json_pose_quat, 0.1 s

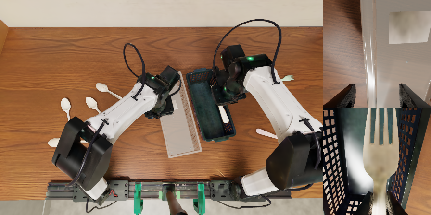R 314 -190 123, -2 4 -100, 23 -97 -4, 14. L 285 33 77, 1 -9 -100, 20 -98 9, 44. Camera 64 32 786, 33 0 -95, 0 -100 0
{"right": {"position": [0.314, -0.190, 0.123], "rotation": [0.021, -0.993, -0.115, 0.010], "gripper": 0.014}, "left": {"position": [0.285, 0.033, 0.077], "rotation": [0.047, 0.994, 0.101, 0.003], "gripper": 0.044}}

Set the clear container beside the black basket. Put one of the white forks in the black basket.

{"right": {"position": [0.304, -0.175, 0.092], "rotation": [0.021, -0.995, -0.094, 0.014], "gripper": 0.000}, "left": {"position": [0.284, 0.033, 0.087], "rotation": [0.043, 0.994, 0.101, -0.004], "gripper": 0.046}}
